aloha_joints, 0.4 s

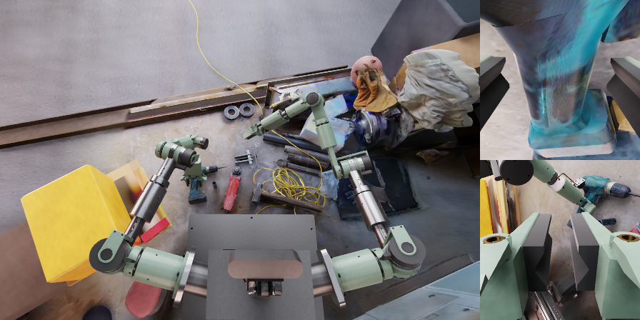R joints 162 -85 -94 -34 71 98 3, 552 16 389, -22 78 -59, 28 -53 -80, 13. L joints 2 97 -104 51 -4 58 -16, 416 307 32, -42 2 -91, -4 -100 0, 65. Camera 2 56 1491, 36 0 -93, 1 -100 1
[0.027, 1.693, -1.816, 0.886, -0.074, 1.005, -0.273, 0.87, 2.822, -1.492, -1.639, -0.593, 1.235, 1.708, 0.044, 0.17]

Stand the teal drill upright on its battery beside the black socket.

[0.033, 1.690, -1.819, 0.885, -0.075, 0.999, -0.268, 0.88, 2.822, -1.492, -1.639, -0.593, 1.235, 1.708, 0.044, 0.18]
